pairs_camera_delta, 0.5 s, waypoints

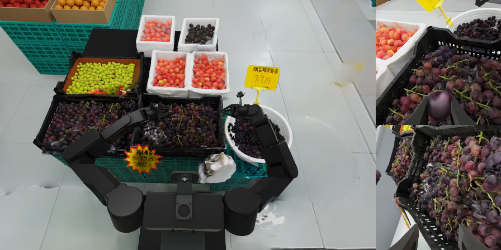R 199 -72 1121, -85 0 52, 52 10 85, 39. L -100 -68 1087, 80 -20 56, 41 87 -28, 20. Camera 1181, 2 -51 -86

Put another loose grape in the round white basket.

R: position x=-93 y=-6 z=-51 rotation rx=+1.0 ry=-16.8 rz=+0.5 grip=+1 | L: position x=+40 y=-5 z=-26 rotation rx=+8.8 ry=+15.7 rz=+10.1 grip=-3
